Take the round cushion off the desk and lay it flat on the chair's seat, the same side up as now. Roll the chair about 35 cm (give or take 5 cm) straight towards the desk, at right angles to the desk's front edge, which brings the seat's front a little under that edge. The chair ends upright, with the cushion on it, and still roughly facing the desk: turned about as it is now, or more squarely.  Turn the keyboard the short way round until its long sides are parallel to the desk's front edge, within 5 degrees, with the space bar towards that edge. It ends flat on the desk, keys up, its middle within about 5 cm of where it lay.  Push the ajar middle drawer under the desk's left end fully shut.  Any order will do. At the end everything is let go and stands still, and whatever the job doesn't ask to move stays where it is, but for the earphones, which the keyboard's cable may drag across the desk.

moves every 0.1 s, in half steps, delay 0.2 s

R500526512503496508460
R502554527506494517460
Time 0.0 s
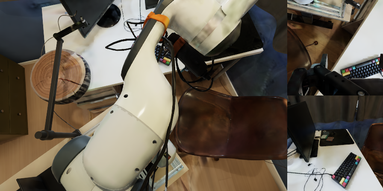C576 R524655322469595493428481566087e479593230

R502578539508490525460
R503566535507492521460
R503568537509492523460
R502570541511492524460
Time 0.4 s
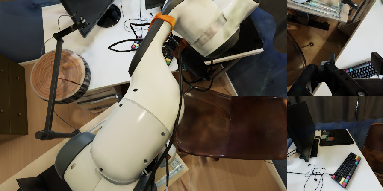C576 R524662324463593493427475564059e481592232

R502576545515490524460
R501560536511492520465
R501564536512494518476
R500568540514494518486
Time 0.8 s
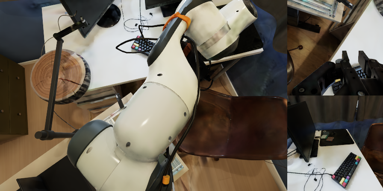C576 R525673329453588495428465560019e488589238

R500576544517494521500
R499560534514494518500
R501566536514496516500
R502570541516496516500
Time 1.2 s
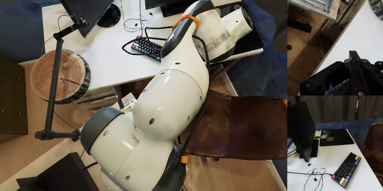C576 R525683334445584498430455556000e494588245

R502578545520496517500
R501562535514496514500
R501566536516498514500
R502570541518498513500
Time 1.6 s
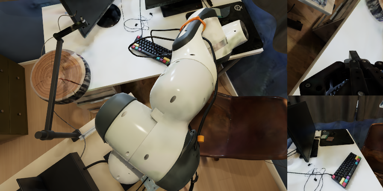C576 R525694339439579503433446551000e501588252

R502580545520498513500
R503564535515498510500
R503568535517500510500
R504572541519502509500
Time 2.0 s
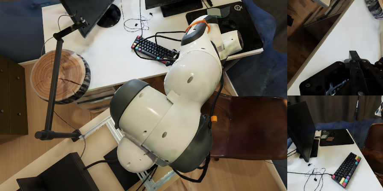C576 R525704344434574508436438546000e507589260

R506580545523502509500
R505564535517502509500
R505568535517502507500
R506572541520504505500
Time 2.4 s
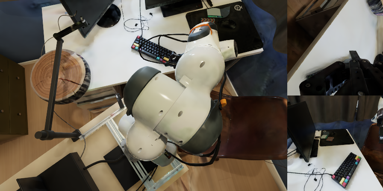C576 R525715348430570514440432542000e514591268

R507580548523504505500
R506564539518502505500
R508570542518504503500
R510574546520504501500
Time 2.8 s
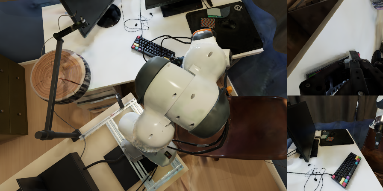C576 R524726352428566521444426537000e520594275

R507578550522506499500
R506566541518504501500
R507562537516504498500
R509552536514504498500
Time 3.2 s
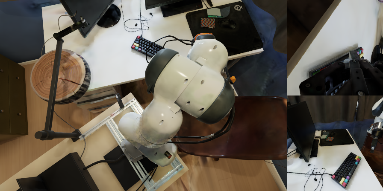C576 R525736357428563529445422531000e525599283

R509546534513506496500
R510538532513504496500
R508532527511504495500
R509526523508504497500
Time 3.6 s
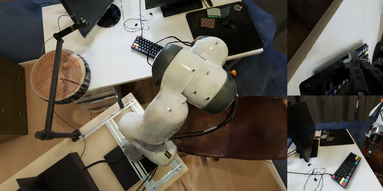C576 R524744360428561534446421528000e529604288

R509522522508504497500
R509520520508504497500
R509518520508504497500
R509518520508504497500
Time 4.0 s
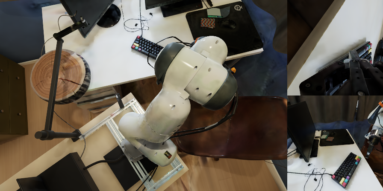C576 R524748362429561536446420527000e531606291

R510514518507502497500
R510510514507502497500
R510504512
R510502512
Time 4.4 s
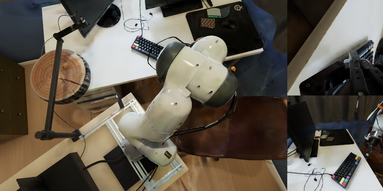C576 R524751363430560538445420526000e532608293

R511500510
R509500509
R507500509
R505500505
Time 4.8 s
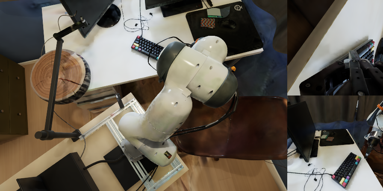C576 R525751364430560539445420525000e533608293

hold
hold
hold
hold
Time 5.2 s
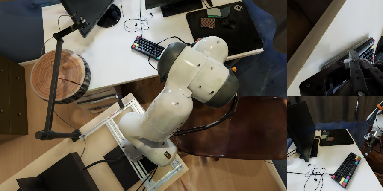C576 R526751365431560540445420524000e533608293

R500520500
R500540500
R500552500
R500556500
R500546502
R501536504
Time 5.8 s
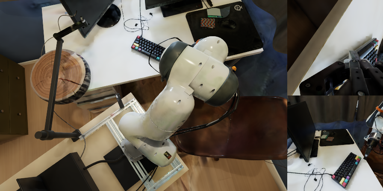C576 R526755364431560540444420524000e535611295

R503524505
R503518507
R505512509
R507510509
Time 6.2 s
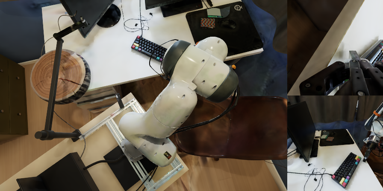C576 R525761365431560540445420524000e537615298

R508508513
R510504514
R510502516
R512502518498498502500
